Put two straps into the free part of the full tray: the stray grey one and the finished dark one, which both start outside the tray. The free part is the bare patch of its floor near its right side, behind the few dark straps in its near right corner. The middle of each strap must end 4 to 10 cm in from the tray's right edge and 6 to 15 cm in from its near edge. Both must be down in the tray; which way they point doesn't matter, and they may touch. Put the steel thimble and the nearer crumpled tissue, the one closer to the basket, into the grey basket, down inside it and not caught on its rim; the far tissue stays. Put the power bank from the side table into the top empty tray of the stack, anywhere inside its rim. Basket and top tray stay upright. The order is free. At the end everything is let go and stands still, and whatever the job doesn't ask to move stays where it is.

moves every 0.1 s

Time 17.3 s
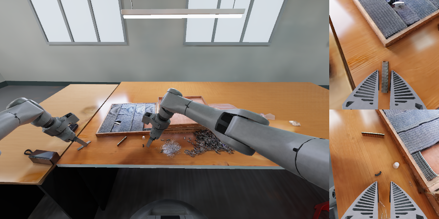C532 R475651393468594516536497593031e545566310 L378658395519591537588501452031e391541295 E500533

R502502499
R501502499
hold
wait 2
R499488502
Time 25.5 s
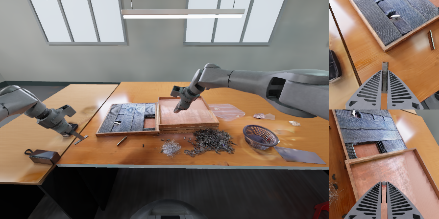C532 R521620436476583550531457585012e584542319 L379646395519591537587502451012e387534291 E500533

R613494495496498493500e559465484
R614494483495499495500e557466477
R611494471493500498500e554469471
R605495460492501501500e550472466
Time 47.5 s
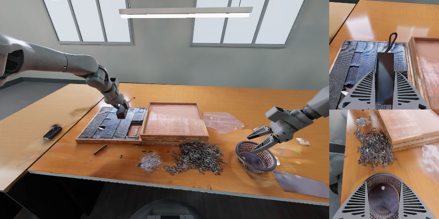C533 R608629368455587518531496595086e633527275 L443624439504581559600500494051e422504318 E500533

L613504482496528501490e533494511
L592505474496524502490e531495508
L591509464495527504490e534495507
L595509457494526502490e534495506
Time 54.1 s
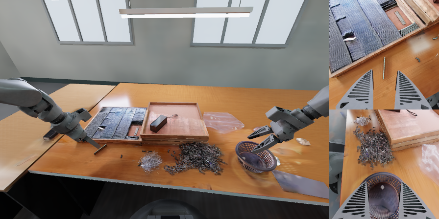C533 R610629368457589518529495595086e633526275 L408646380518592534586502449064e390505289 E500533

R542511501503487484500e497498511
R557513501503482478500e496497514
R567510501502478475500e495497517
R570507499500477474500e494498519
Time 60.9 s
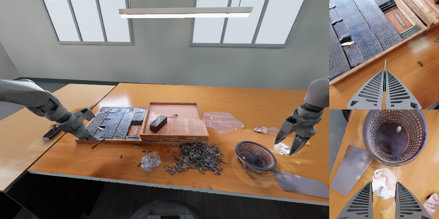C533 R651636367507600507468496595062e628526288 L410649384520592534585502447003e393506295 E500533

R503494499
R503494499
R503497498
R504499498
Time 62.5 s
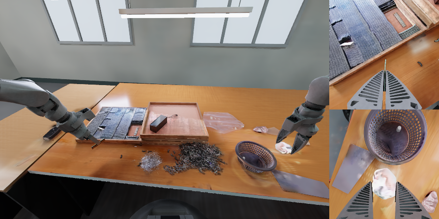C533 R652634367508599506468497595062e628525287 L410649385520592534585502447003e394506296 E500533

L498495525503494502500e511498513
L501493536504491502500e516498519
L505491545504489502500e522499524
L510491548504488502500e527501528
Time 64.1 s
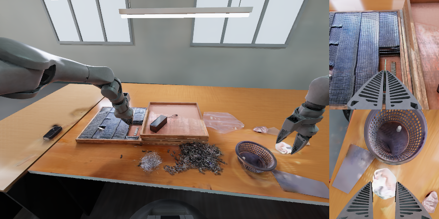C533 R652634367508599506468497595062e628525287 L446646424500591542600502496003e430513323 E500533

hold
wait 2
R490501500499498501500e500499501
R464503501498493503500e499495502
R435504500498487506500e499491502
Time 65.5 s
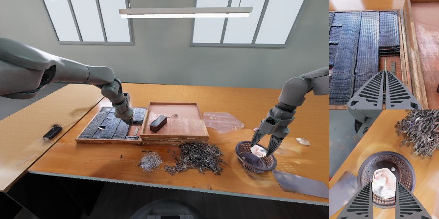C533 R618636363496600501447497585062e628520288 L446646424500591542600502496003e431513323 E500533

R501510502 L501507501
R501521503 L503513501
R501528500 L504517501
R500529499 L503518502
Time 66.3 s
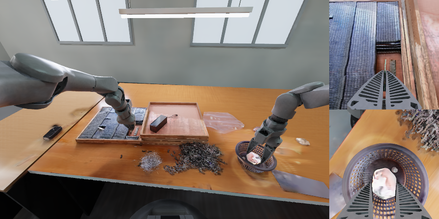C533 R619652364496600502448496585062e625527293 L448657424500591542600501497003e434521325 E500533

R499509498499499500514 L499508501500500500509
R499504498500499500513 L499504501500500500509
R498501499500500500509 L498501501501500500506
hold
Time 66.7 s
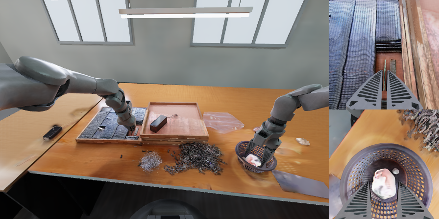C533 R618654364496600501448497585074e625527293 L448659424501591542600501497010e435522325 E500533

L498500501
L498499502
R500496501 L498495502
R500492501 L498491501
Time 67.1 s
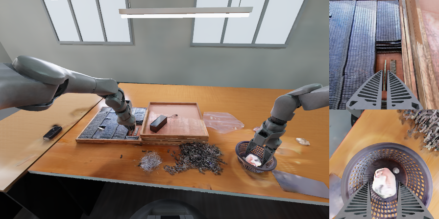C533 R619653364497600501448497585074e625527293 L448658425500591542600501497010e434521325 E500533

R499479501 L499479500
R498469499 L499469499
R498463502 L501463500500500499540
R499462503 L502462500500500499540
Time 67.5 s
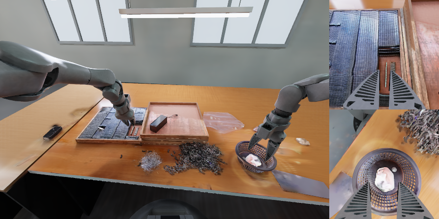C533 R619641363497600501448498585074e627522290 L447647425500591542600502497035e431514323 E500533

R499462503 L502462500499500500526
R499462502 L502462500500500500507
R499477502 L502476500
R498491502 L502491499
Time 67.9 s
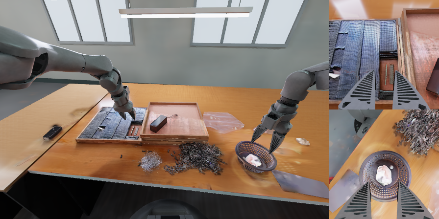C533 R619630364497600502448497585074e628518287 L447635425499590543600502497051e429507322 E500533

R498500499 L502500498
R499501498 L502501498
R499501498 L502501498
L502501498
L502500498
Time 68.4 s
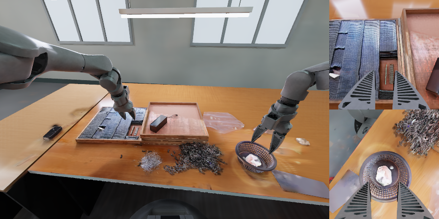C533 R619630364496600501448497585074e628518287 L447635425500590543600502497051e429507322 E500533

L501500499
L500500500
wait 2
L505514502
L509527504499500500500
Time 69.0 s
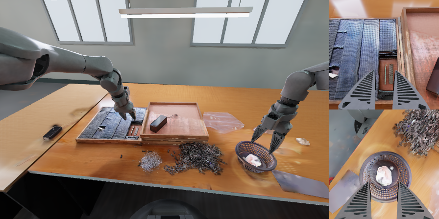C533 R618630364496600501448497585074e628518287 L448638425500591542600501497051e430508322 E500533

L512537503499500500495
L510536503499500500495
L507525502
L504519501
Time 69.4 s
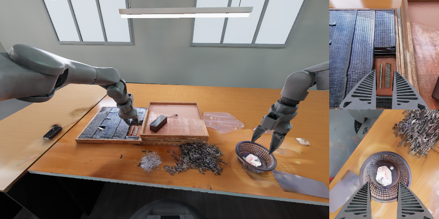C533 R618630364496600501448497585074e628518287 L451649426500591541600501498045e436517325 E500533

L503518501
L501513501
L500512501
L499512502
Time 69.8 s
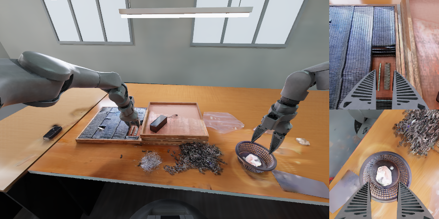C533 R618630364496600501448497585074e628518287 L452654426501591541600500498045e438520326 E500533

L499514501
L499509500
L499508500
L499507501
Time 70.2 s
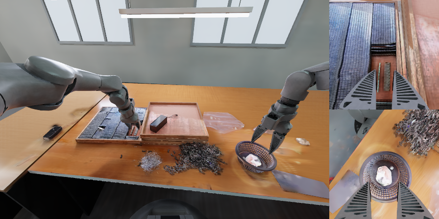C533 R618630364496600501448497585074e628518287 L452657426501591541600500498045e439522326 E500533

L499508501
L499508501
L498508501
L498508501
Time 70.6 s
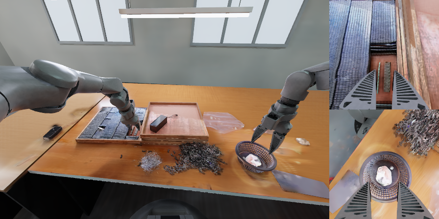C533 R618630364496600501448497585074e628518287 L452659426501591541600500498045e441524326 E500533

L499506501
L499504500
L499502501
L499502500
L498502500
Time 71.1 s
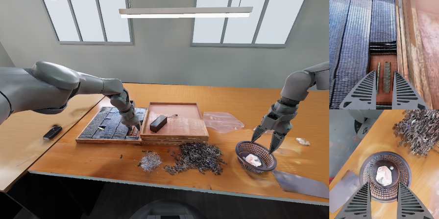C533 R618630364496600501448497585074e628518287 L452660426501591541600500497045e441525326 E500533

L498502500
L498501500
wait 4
L499501500
L498502501
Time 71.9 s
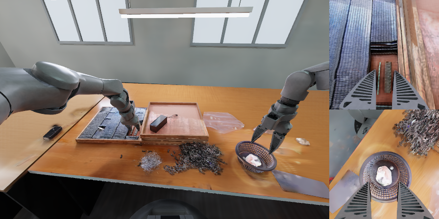C533 R618630364496600501448497585074e628518287 L452660426500591541600501497045e441525326 E500533

L497502501500500500495
L496501501500500500495
L497500500500501500491
L497500499500500500494
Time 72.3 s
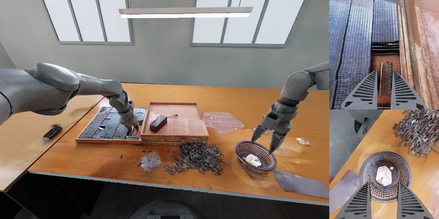C533 R618630364496600501448497585074e628518287 L450661427500591542600501497035e441526326 E500533

L498500499
L499500500
L499496500
L500492499
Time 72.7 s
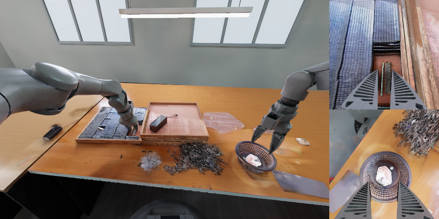C533 R618630364496600501448497585074e628518287 L449660427500591542600501497034e440525326 E500533

L500479499
L500468500
L500460502500500499518
L499458502500500499518
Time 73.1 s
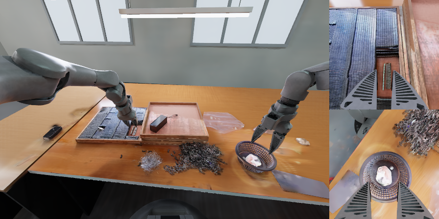C533 R618630364496600501448497585074e628518287 L449649426500591541600502497045e436517325 E500533

L498457502500500500511
L497456502
L500471501
L501487501
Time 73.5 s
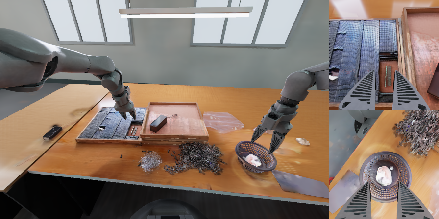C533 R618630364496600501448497585074e628518287 L447637427499591542600502497050e433509323 E500533

L502498499
L503499499
L503498499
L502498499
hold
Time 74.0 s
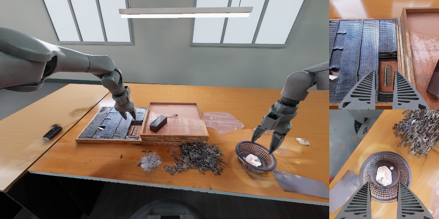C533 R618630364496600501448497585074e628518287 L447636427500591541600502497050e433509323 E500533

hold
hold
hold
hold
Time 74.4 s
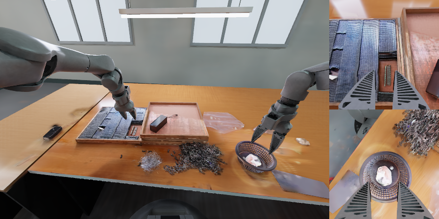C533 R618630364496600501448497585074e628518287 L448636427500591541600502497050e433509323 E500533

hold
hold
hold
hold
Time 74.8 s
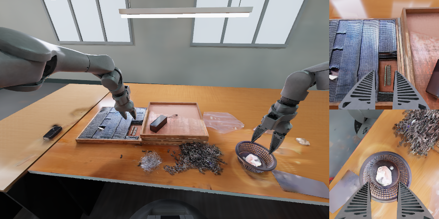C533 R618630364496600501448497585074e628518287 L448636427500591541600502497050e433509323 E500533

hold
hold
hold
hold
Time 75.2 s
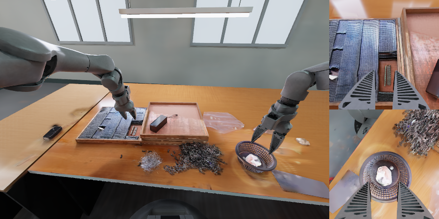C533 R618630364496600501448497585074e628518287 L448636427500591541600502497050e433509323 E500533

hold
hold
hold
hold
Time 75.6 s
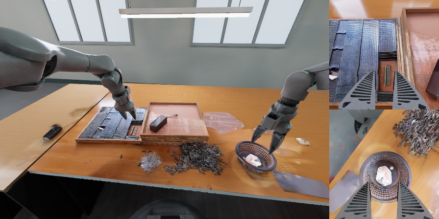C533 R618630364496600501448497585074e628518287 L448636427500591541600502497050e433509323 E500533

done
